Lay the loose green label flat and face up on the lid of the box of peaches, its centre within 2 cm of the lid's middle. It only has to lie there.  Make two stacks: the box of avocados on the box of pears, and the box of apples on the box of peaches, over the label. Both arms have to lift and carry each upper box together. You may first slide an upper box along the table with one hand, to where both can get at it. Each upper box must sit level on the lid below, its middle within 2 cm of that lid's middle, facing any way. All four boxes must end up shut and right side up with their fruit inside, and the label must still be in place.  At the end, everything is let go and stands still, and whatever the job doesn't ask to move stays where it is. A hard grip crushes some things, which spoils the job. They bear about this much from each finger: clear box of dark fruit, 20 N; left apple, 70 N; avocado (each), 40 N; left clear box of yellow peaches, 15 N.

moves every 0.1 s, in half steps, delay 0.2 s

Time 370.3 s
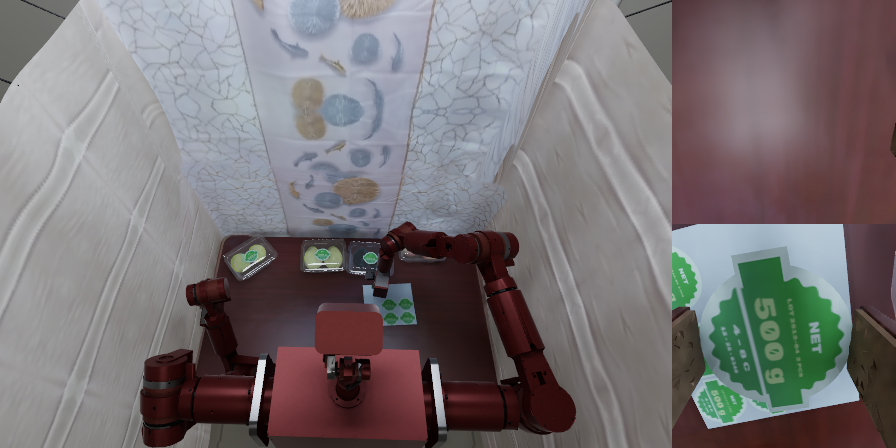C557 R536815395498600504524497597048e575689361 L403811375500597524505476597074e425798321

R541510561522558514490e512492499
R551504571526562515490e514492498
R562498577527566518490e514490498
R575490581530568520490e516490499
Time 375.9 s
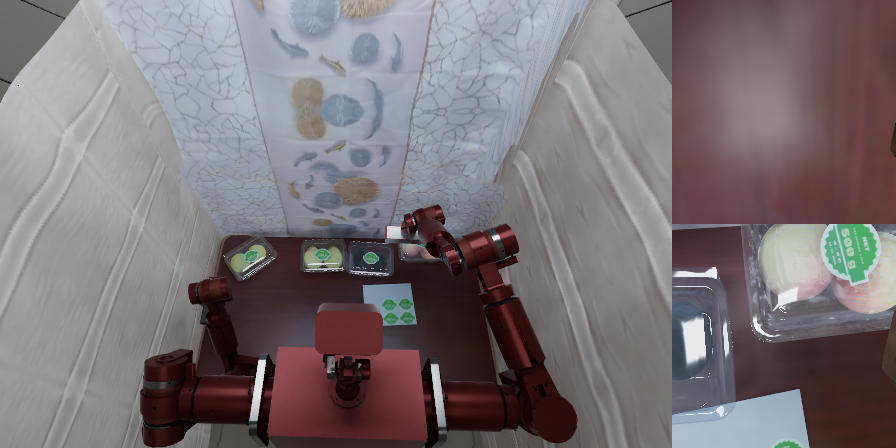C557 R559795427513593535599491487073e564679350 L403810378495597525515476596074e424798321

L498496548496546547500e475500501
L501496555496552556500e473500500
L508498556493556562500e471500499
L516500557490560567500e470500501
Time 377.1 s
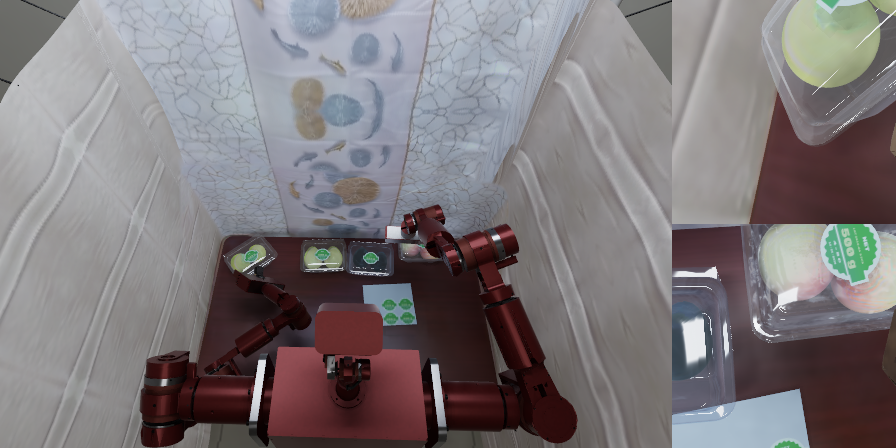C557 R559795427513593535599491487073e564679350 L419815408436543564561579508074e409798321

L540536505485540555500e488500494
L534532499490532546500e489502495
L526526498493522532500e493500496
L514516498495512518500e496500498
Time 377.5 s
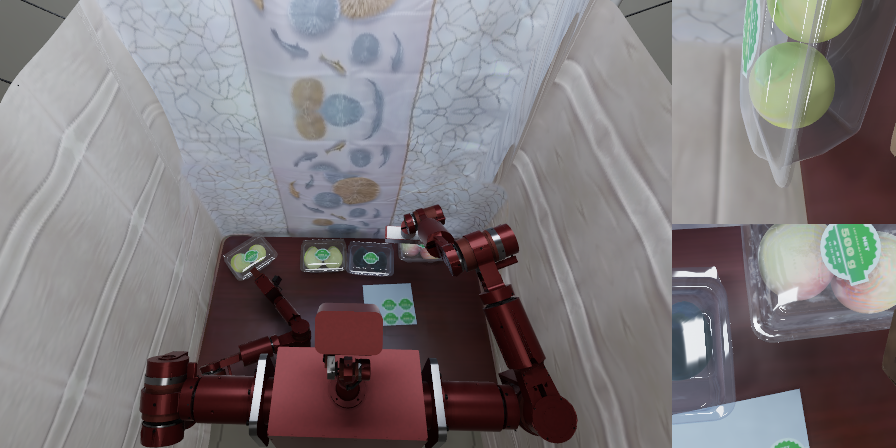C557 R559795427513593535599491487073e564679350 L428822409443524579522597486074e406798320

L504506500498506508500e498500499
hold
hold
hold
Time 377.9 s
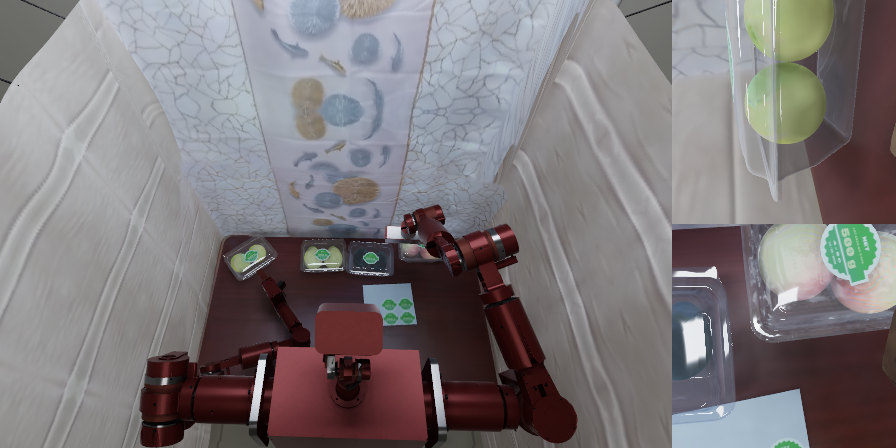C557 R559795427513593535599491487073e564679350 L429824409446521582513598483074e405798320

hold
L493500510500500500495
L486502520500500500495
L484502523501500498491
L486500522501500498491
L485500521500500500491
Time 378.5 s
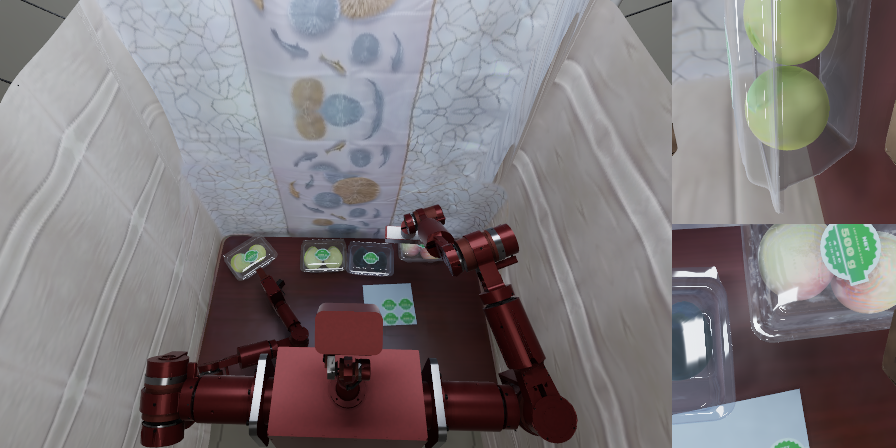C557 R559795427513593535599491487073e564679350 L428825412447521582512598483065e403798321

L484500523500502500491
L483500525500502500491
L484500523500500500491
L491500513500500500491
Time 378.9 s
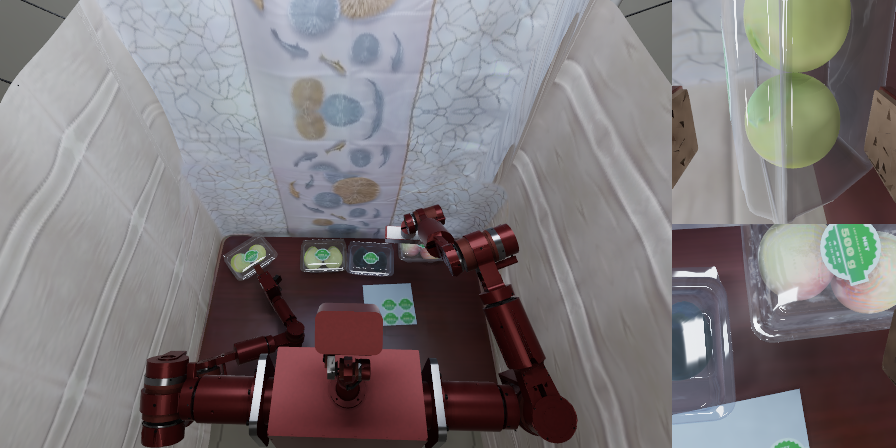C557 R559795427513593535599491487073e564679350 L424825417448521583512598483052e401797322

L498500504500500500491
L498500499500500500491
L500500500500500500491
L500500500500500500491
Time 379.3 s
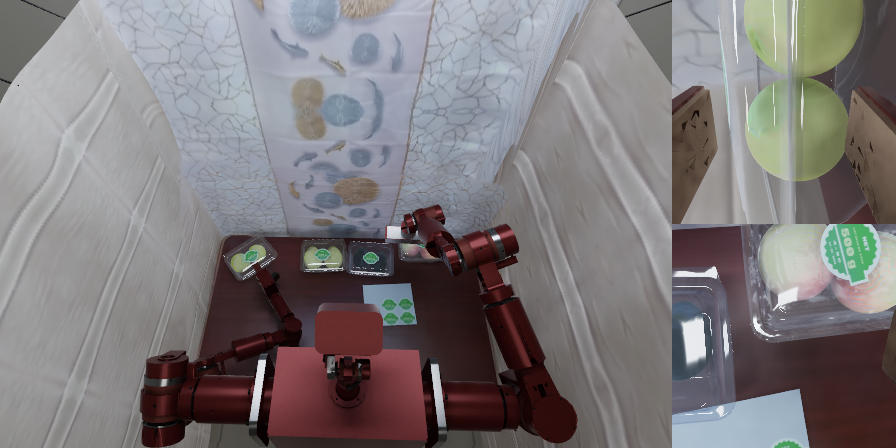C557 R559795427513593535599491487073e564679350 L423825418447521582512598483039e401796323

L500500500500500500491
L500500500500500500491
L500500500500500500491
L500500500500500500491
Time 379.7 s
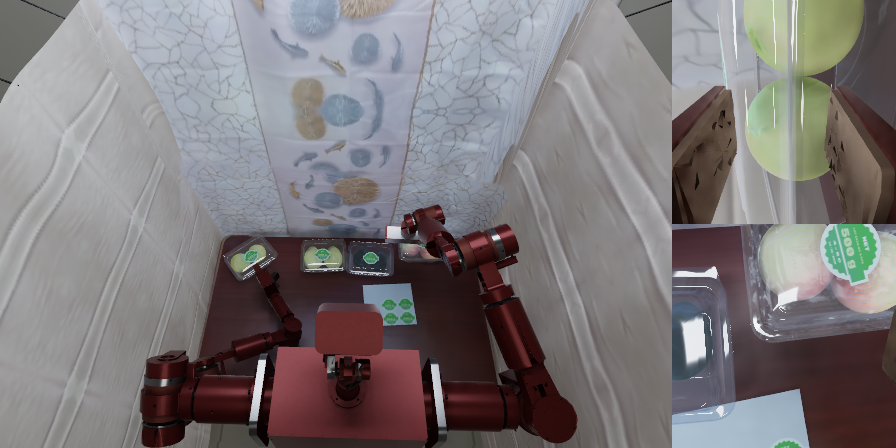C557 R559795427513593535599491487073e564679350 L423825418447521582512598483023e400796323

L500500500500500500491
L500500500500500500491
L500500500500500500493
hold
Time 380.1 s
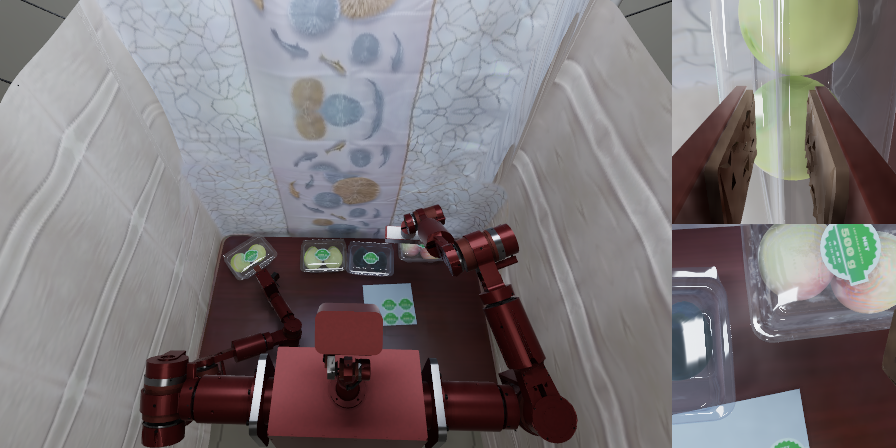C557 R559795427513593535599491487073e564679350 L423825418447522582512598482012e400796323

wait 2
L500500500500500500506
hold
L505500489
L512500481
L516500477
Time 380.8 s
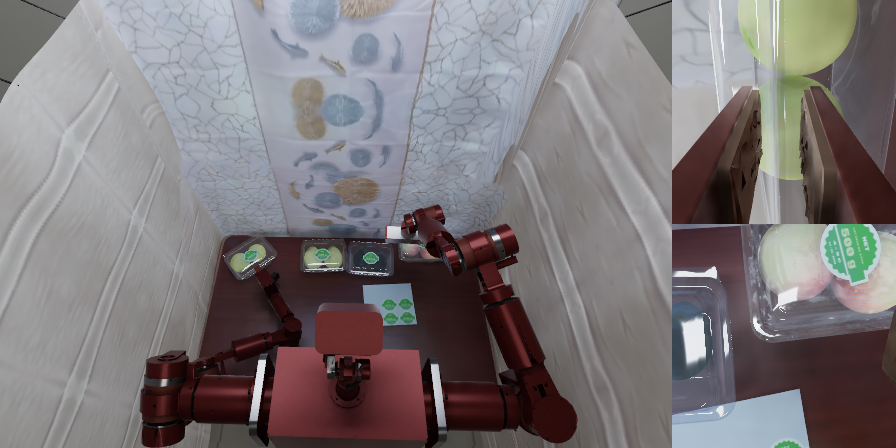C557 R559795427513593535599491487073e564679350 L423825418447521582513598483012e401797323

L517500475
L516500477
L516500477
L516500477
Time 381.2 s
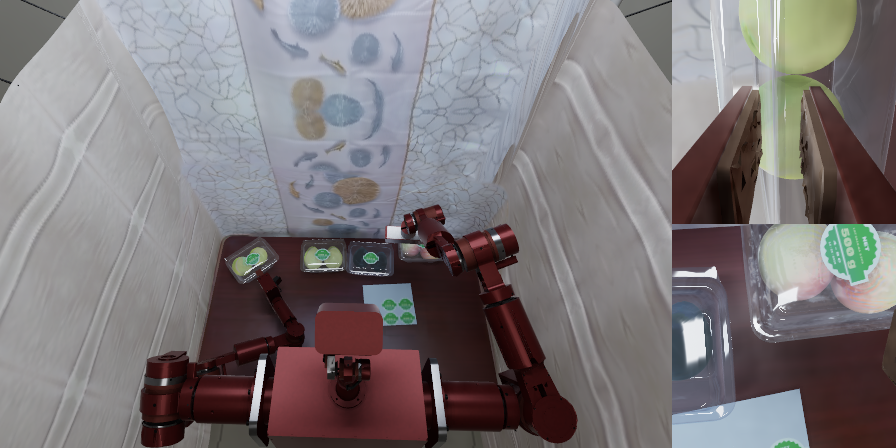C557 R559795427513593535599491487073e564679350 L426825413447521582513598483012e402798321

L518500478
L518500478
L518500478
L518500478
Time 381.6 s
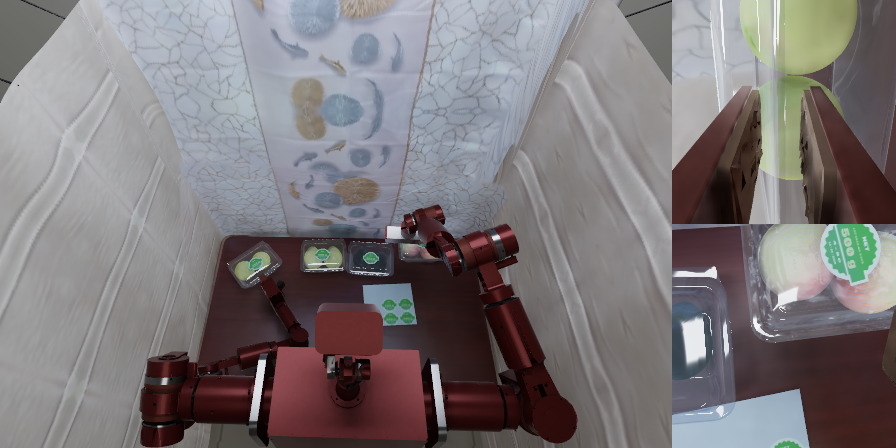C557 R559795427513593535599491487073e564679350 L430825408447521582513598483012e404798319

L518500478
L518500478500498500500
L518500478
L520500479
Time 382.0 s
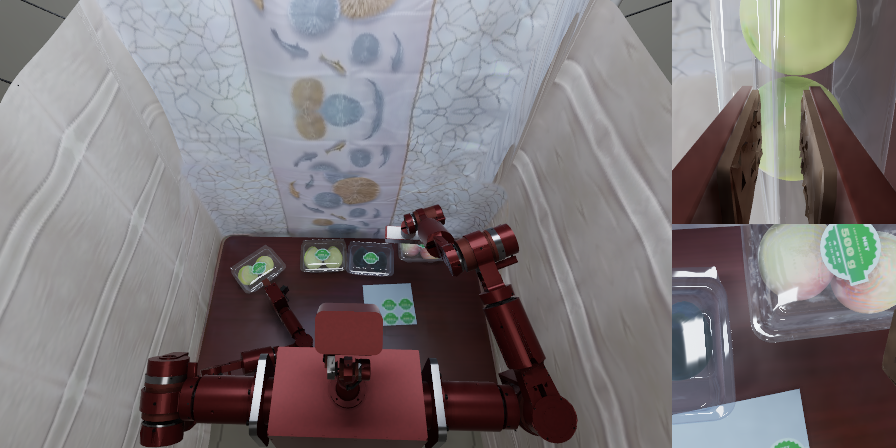C557 R559795427513593535599491487073e564679350 L433825404447522582513598483012e407799317

L518500478500498500500
L518500478
L519500480500498500500
L519500480500496500500
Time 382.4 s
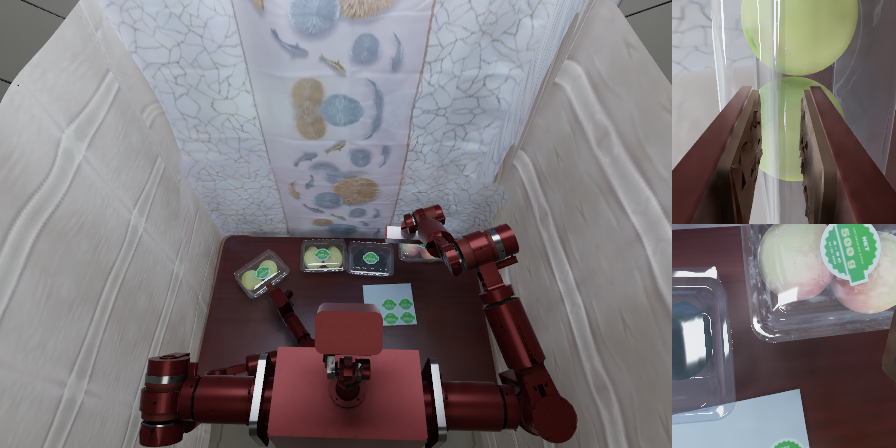C557 R559795427513593535599491487073e564679350 L437825399446522581514598483012e411800315

L519500480
L522500480500498500500
L522500480500496500500
L522500480
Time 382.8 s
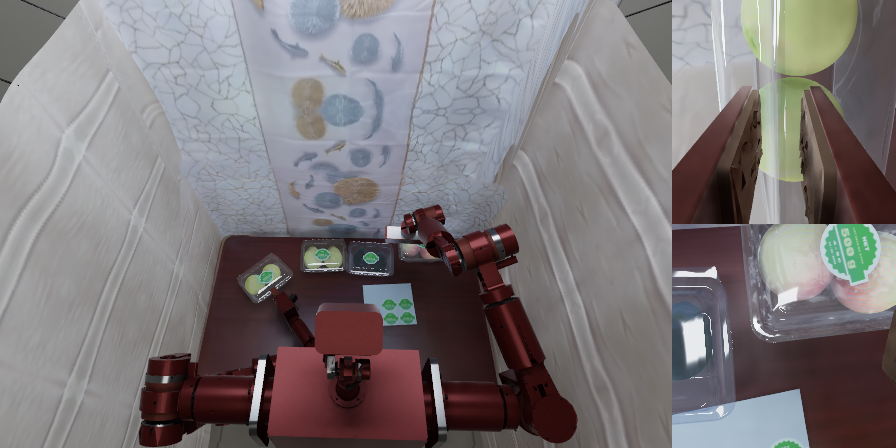C557 R559795427513593535599491487073e564679350 L441825395444521580514598483012e415800313

L518500482500498500500
L518500482500496500500
L520500483
L521500481500496500500
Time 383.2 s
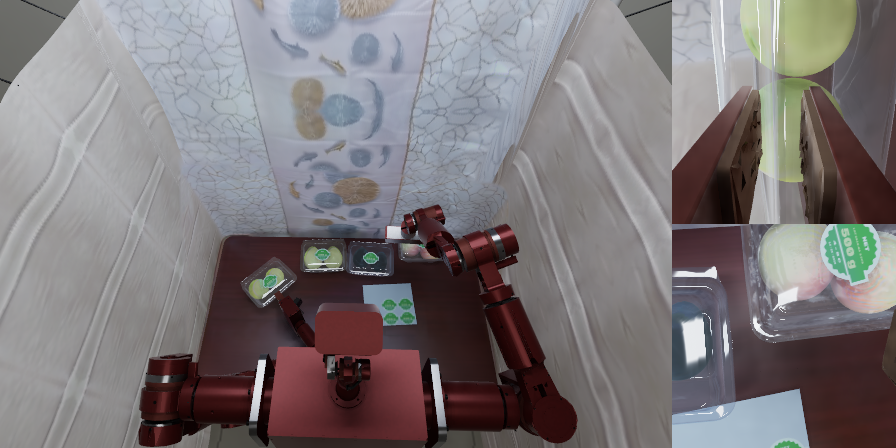C557 R559795427513593535599491487073e564679350 L445825391442521578514598484012e421800312

L522500480
L523500481499496502500e526492506
L519500485e522492509
L518498487500496500500
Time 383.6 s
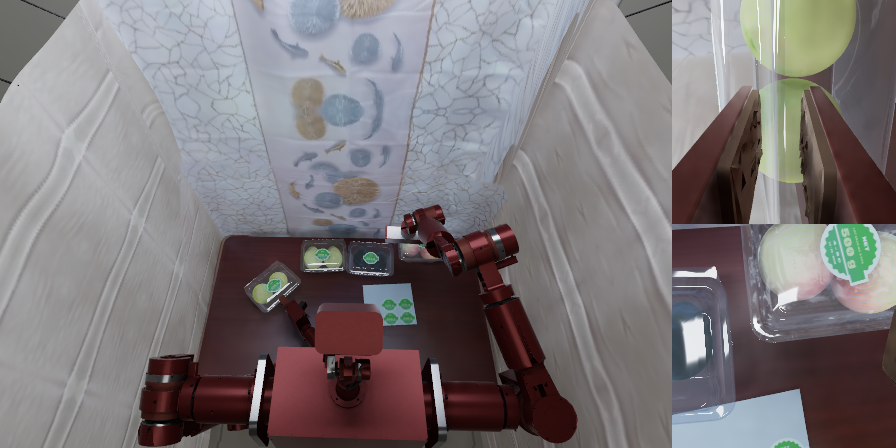C557 R559795427513593535599491487073e564679350 L450825387440521577515598484012e426799311

L520500483
L524500483500496500500
L524500483
L523500482500496500500
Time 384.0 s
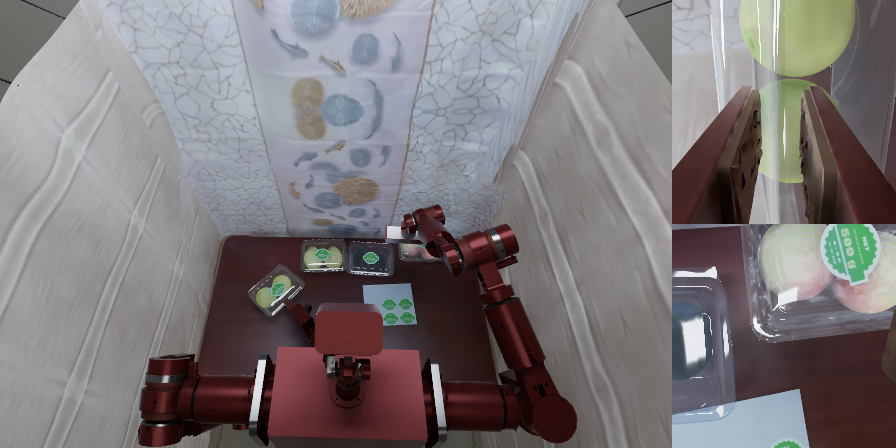C557 R559795427513593535599491487073e564679350 L455825383437521575515598485012e432797310

L519500485
L511500492500498500518e512494511
L504500497500498500518e503496513
L499498502500500500506
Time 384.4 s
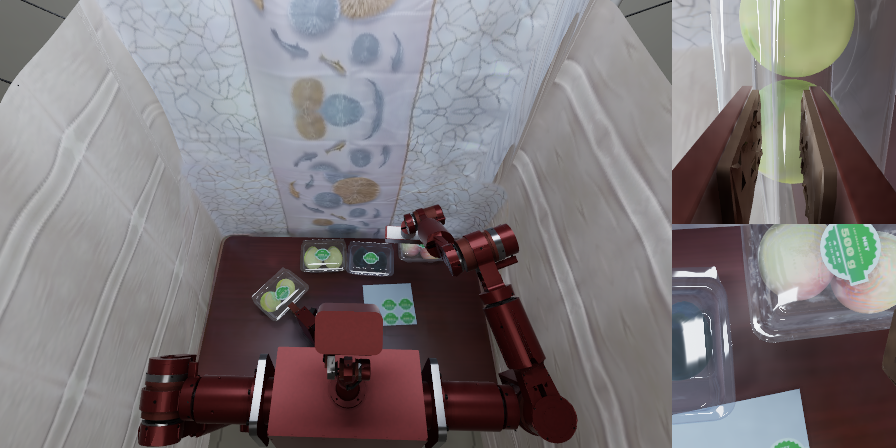C557 R559795427513593535599491487073e564679350 L458825380436521574515598485023e436796310

hold
hold
hold
L506500492500500500540
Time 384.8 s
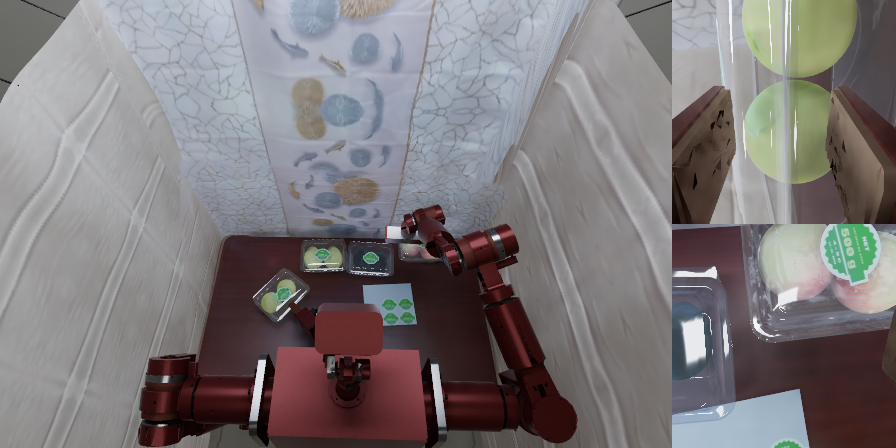C557 R559795427513593535599491487073e564679350 L458825381436521574515598485029e437796311

L512500486500500500540
L512500486500500500519
L511500488
L510500489
